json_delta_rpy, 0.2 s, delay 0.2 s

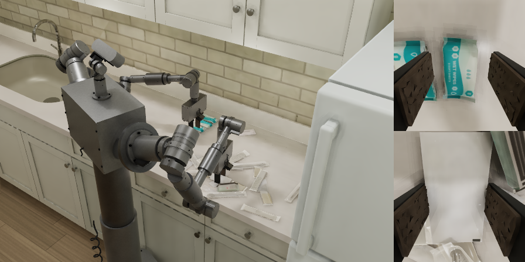R 397 -132 15, -1 1 -100, -89 -46 1, 46. L 497 202 59, 0 1 -100, -95 -33 0, 47. Camera -553 -1268 1275, 48 67 -56, 81 -59 0

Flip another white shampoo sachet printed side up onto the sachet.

{"right": {"position": {"x": 2.6, "y": 1.1, "z": 1.8}, "grip": 0.54}, "left": {"position": {"x": 1.3, "y": -2.1, "z": 4.8}, "rotation": {"roll": -0.1, "pitch": -0.1, "yaw": -0.4}, "grip": 0.92}}
